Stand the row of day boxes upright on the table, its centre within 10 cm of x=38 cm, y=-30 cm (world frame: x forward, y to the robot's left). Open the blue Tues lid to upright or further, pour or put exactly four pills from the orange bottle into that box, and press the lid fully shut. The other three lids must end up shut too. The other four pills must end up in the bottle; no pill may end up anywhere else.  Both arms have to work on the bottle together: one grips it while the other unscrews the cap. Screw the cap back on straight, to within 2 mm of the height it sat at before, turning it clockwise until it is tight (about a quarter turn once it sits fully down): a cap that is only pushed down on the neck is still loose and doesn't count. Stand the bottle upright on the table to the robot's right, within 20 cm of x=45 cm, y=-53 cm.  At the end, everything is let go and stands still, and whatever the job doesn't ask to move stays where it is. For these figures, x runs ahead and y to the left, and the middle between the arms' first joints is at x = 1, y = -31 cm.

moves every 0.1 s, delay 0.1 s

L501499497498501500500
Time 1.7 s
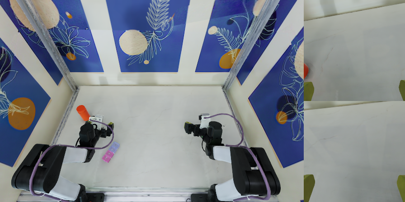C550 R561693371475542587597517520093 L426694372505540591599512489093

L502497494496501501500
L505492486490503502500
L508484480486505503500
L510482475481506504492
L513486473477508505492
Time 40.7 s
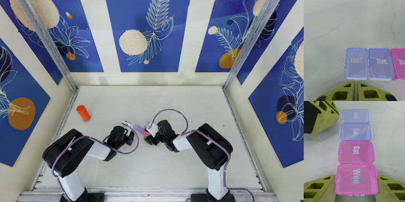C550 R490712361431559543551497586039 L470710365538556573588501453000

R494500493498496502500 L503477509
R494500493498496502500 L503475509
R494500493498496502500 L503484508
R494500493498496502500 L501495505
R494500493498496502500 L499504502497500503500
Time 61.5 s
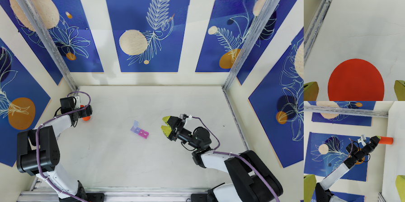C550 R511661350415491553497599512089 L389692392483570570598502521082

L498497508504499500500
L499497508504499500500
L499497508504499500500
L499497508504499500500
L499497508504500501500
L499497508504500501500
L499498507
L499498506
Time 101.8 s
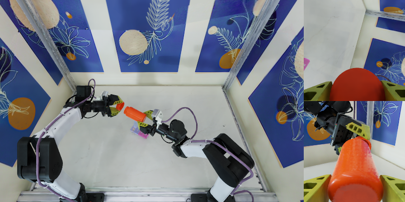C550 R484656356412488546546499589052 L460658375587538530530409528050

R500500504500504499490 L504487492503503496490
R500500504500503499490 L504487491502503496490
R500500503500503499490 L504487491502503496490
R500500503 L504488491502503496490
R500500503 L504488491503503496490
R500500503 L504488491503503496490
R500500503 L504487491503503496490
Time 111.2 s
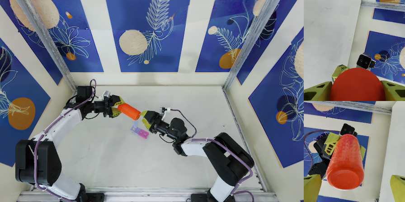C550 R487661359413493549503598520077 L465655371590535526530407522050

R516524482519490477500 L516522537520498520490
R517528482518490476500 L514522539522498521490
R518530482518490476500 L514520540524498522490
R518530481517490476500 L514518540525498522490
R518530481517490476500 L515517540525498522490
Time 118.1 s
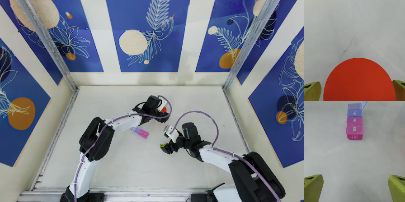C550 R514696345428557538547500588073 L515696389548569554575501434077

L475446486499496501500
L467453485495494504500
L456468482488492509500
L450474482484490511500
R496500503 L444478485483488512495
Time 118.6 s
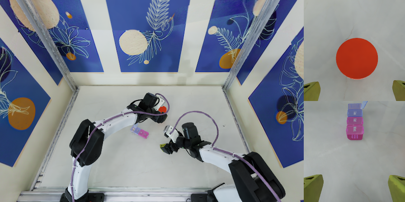C550 R514696345428557538547500588073 L508688382541578547576500435078

R491500506 L439481483482486513495
R479500514499499500500 L439487480481487513494
R469500521 L442491477481488513500
R471497522 L454491480485490510500
R475495523503502500500 L458495481487491510500
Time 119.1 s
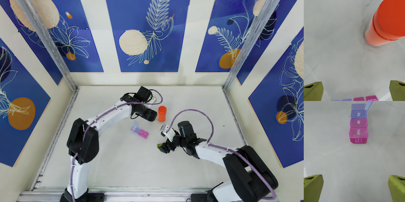C550 R508697346427559534544503590073 L492687379525590535583499444072

R479495524504503500500 L462498483488492509500
R478495526504503500500 L463500485489492508500
R480495525504503500500 L465500488491493508500
R485494521504504500500 L471500490493494506500
R488495518504504500500 L475500490494495505500
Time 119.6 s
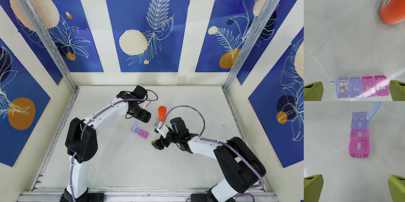C550 R501697351426559533542503591073 L483689375516596525586499449072

R490496516504504500500 L477500491495495505500
R490497516504503500500 L476501490495496504500
R490496517504503501500 L476502490495496504500
R490495517504503501500 L475503488495496505500
R490494517504503501500 L476501488496497504500
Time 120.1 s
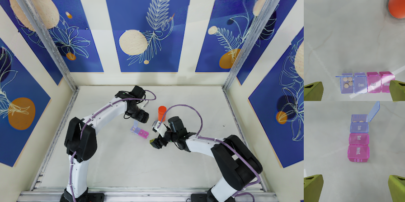C550 R499698352427560533543503590073 L480691375514596522587499450072

R490494516504503501500 L479499489497497504500
R492495515504503501500 L481496491498497503500
R493496513504503500500 L484491494499497502500
R494496513504503500500 L485490494499497502500
R494496513504503500500 L485489494500498502500
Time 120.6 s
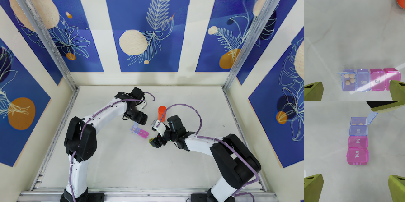C550 R498697353426559533543503590073 L478693374512597520587499451072

R494496513504503500500 L485490494500498502500
R494496513504503500500 L485490494500498502500
R494496513504503500500 L485489494500498502500
R494496513504503500500 L486488495500498502500
R494496513504503500500 L486488495500498502500
R495496511503503501500 L486488495500498502500
R497497508503502501500 L486488495500498502500
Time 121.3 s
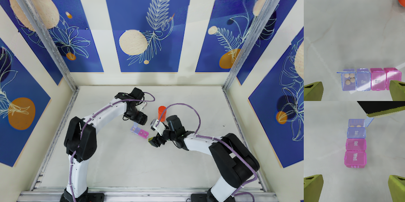C550 R497697354427559535544501590073 L478694373512597520587499451072

R499498505 L486488495500498502500
R499499503 L487488495
R500500502 L490489495
L494491495
L496495495
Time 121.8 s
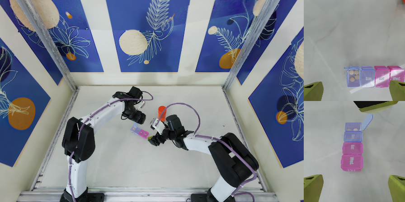C550 R497696356427558536545500589073 L475692374511597521588500453072

L497497495
L497497496
L497496496
L497496496
L497496496
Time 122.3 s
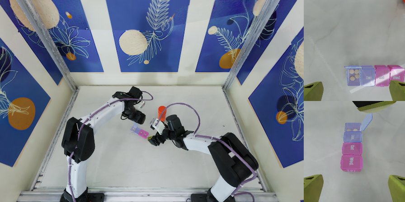C550 R497696356427558537545500589073 L475692373511597520588500453072

L497496496
L497496496
L498496497
L499497499
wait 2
R496504501 L501500504500500500495
R491507503 L503502509500500500495
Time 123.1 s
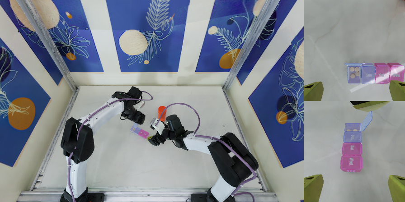C550 R497696356427558537545500589073 L474691373510597520588500453071

R480515506499501500500 L508506520500501500490
R472518508 L512510530500501500490
R475511507 L511516526499501501490
R481511507502502501500 L507530517494501503490
R485509508503502502500 L504535509492502504490
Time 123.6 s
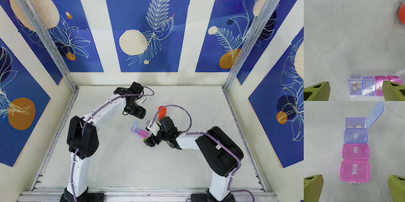C550 R490705357428560535545501589073 L477689380512597523588501453054

R487507507503502502500 L504530508493502503490
R491507505 L502531504493501503490
R493503504 L501528502492501503490
R493502504 L502528502493501503490
R493503503 L501528501493501503490
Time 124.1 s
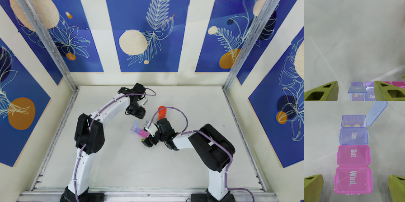C550 R488710359429559538547500588073 L478696382508598517588501452034

R493502502 L501528499492501503490
R494500501 L501523500494501502490
R495500501 L501522500494500502490
R495500501 L501523499494500502490
R495502500 L501525500493500502491
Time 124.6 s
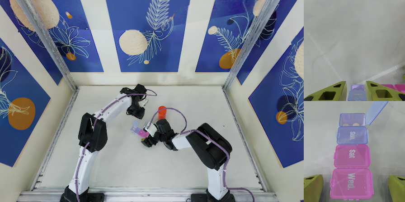C550 R487711360429559538547500588073 L478699382506599514588501452017

R495501500 L501525500494500502493
R495500500 L501523499494500502494
R495498500 L501519498495500502495
R496498500 L501517499496501501500
R496498499 L501518499496501501500
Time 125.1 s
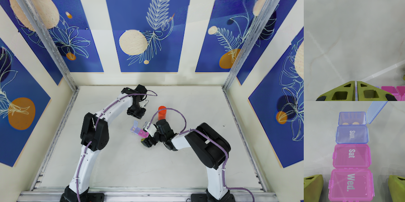C550 R487712360428558538547500588073 L478701382505599512588501452000

R496499499 L501518499496500501500
R496499499 L501518499496500501500
R496499499 L501518499496500501500
R496499499 L501518499496500501500
R496499499 L501518499496500501500
R496499499 L501516499496500501500
R496499499 L501510499
R497499499 L501502500
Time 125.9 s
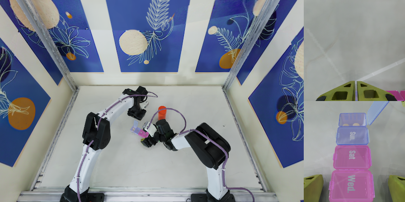C550 R486712360428558538547499588073 L478706382503600508588501452000

L502498500
L502498501
hold
hold
hold
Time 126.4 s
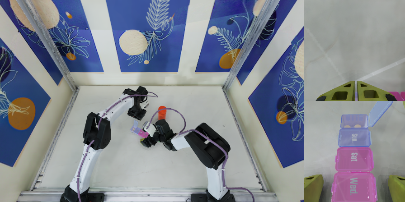C550 R486711360428558538547499589073 L478705382503600509588501452000

R500500500500500500495
R500500500500500500495
R500500500500500500490
R500500500499500500490
R500500500499500500490
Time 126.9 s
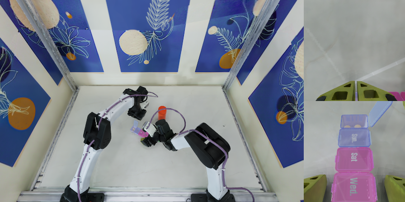C550 R486711360428558538547499588062 L478705382503600508588501452000

R500500500500500500490
R501501499499500500490
R501501499499500500490
R501501499499500500490
R501501499500499500490
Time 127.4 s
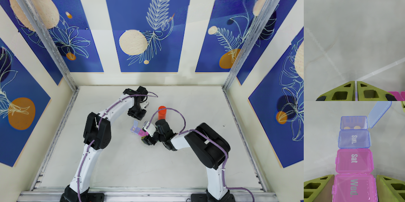C550 R486711360428558538547500588041 L478705382503600508588501452000

R501501499500499499490
R501501499500499499490
R501501499500499500495
R501501499500499500495
R501503499500499499495 L499499496
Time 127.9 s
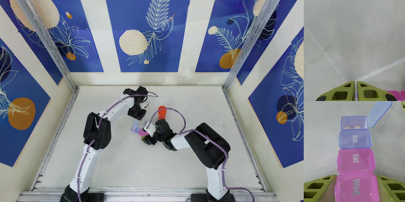C550 R486711360428558538547500588040 L478705382503600508588501452000

R501505499500499499505 L497497493
R501505499 L493495485
R501505499 L490490480
R501505498 L491479480504500498500
R502505498 L494469486509500495500
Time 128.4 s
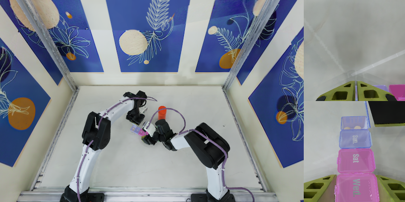C550 R485711360427557538546499589040 L473710374499600500588501452000

R503505499 L494471486509501495500
R503505499 L493480483507501496500
R503505499 L496490488507500496500
R503505499 L498496493508500496500
R503505499 L500495497508500496500
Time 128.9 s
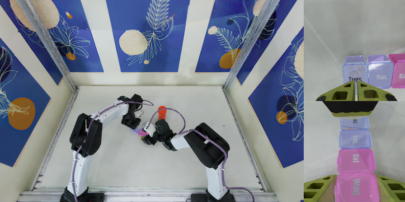C550 R485711360427557538546499589040 L469708366500600501588501452000

R503505499 L502494501508500496500
R503505499 L503496502507500497500
R503505499 L502499501506500497500
R502505498 L502502500505500498500
R502505498 L501502499504500498500
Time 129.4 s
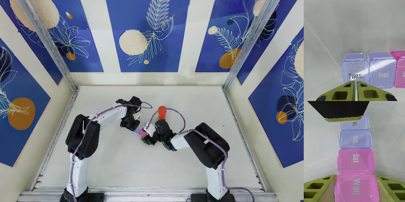C550 R485711360427557538546499589040 L469708365502600505587501452000

R502505498 L501505499503500499500
R502505499 L501508498503500499500
R502505498 L501508498503500499500
R502505498 L501508498
R502505498 L501508498
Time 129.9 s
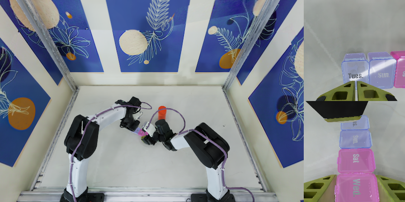C550 R485711360427557538546499589040 L469708365503600507587501452000

R502505499 L501508498
R502505499 L501507498
R502505499 L501508498
R502505498 L501508498
R502505498 L501508498
R502505498 L501508498
R502506498 L501497498
R502507498 L501487498
R502507498 L499473496
R502507498 L497459495
R503507498 L498460495
R504507497497501499500 L493453491503500499500
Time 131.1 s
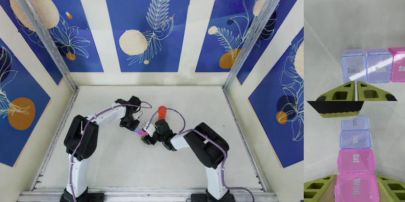C550 R485711360427556539546498589040 L468706365502600505587501452000

R503507497497501499500 L488448485503500499500
R503507497497500499500 L487451486503500499500
R503507497497500498500 L487451486504500498500
R503507496497500498500 L487453486504501498500
R502507495497500498530 L490464488503501499540
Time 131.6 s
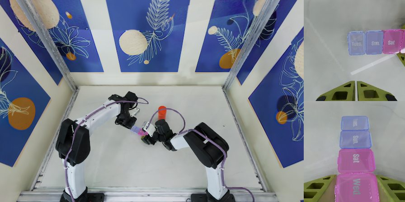C550 R485711361427556539546498589040 L465693361502600506588501453000

R503507495497500498530 L494473491503502499540
R503504497498500499517 L497480495503502499538
R503502497 L498484497503502499517
R502501497 L498484498504502499508
R502502497 L499483499504501498500
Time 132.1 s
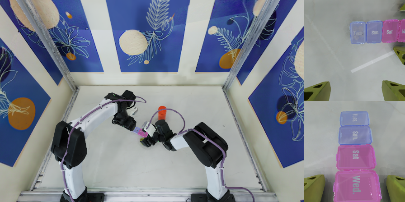C550 R485712361427557538546499589069 L463690359502600505588501453055

R502502497 L499483499504501498500
R502502497 L499484499504501498500
R503497496 L499483499504501498538
R504492496 L499483499504501498538
R508479494 L499483499504501498519
R511466492 L499483499504501498500
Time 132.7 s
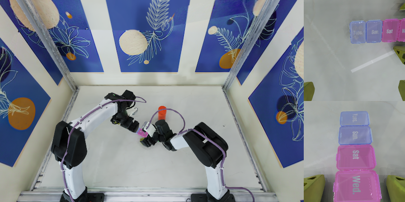C550 R485712360428557538546499589069 L463690359502600505588501452092

R516454488499500500506 L499483499505501498500
R518445489501500501506 L499485500504501498500
R517452490 L500489500503501499500
R518461489501499502513 L500495499
R518472486500498501513 L500497499
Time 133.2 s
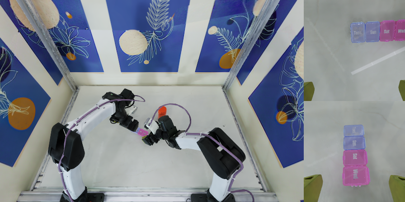C550 R490700358429559539548500588077 L463686359504600508588501452092

R518475485500497501507 L500497500
R513473486501497502500 L500497500
R510472488502496503500 L500497500
R508474489503496503500 L500497500
R507477489503496503505 L500497500
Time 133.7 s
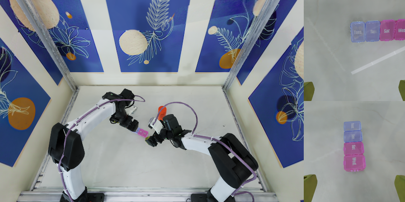C550 R496695356431561538549501587087 L463686359503600507588501452092

R507478489503496503505 L500497500
R506477489503497504500 L500497500
R506476490503497504500 L500497500
R505477492503497504500 L500497500
R503479493503497504500 L500497500
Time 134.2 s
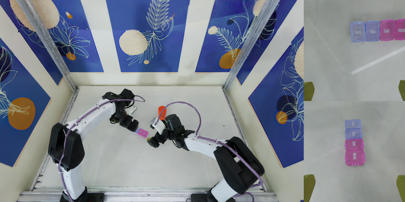C550 R498693354431561538549501587091 L463686359503600507588501452092

R501481493503497504500 L500497500
R500482493503496504500 L500497500
R500481494503496504500 L500498500
R500481494504497504500
R499480495504497504500
